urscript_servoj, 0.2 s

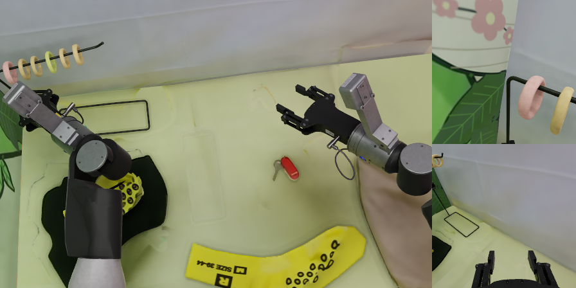R joints 9 44 -16 -105 44 28 18, 520 -132 204, 69 64 -33, 65 -76 -10, 50. L joints -23 8 11 -78 -32 15 57, 607 390 160, 69 65 -33, 71 -69 13, 4. Camera 141 59 1091, 33 -4 -94, -12 -99 0
servoj([0.1576, 0.7620, -0.2790, -1.8392, 0.7664, 0.4917, 0.3211]) # right
rq_move(75) # right
servoj([-0.4025, 0.1478, 0.1886, -1.3671, -0.5621, 0.2538, 0.9862]) # left
rq_move(241) # left

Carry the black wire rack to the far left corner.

rq_move(74) # right
servoj([-0.4025, 0.1478, 0.1895, -1.3664, -0.5621, 0.2529, 0.9861]) # left
rq_move(166) # left
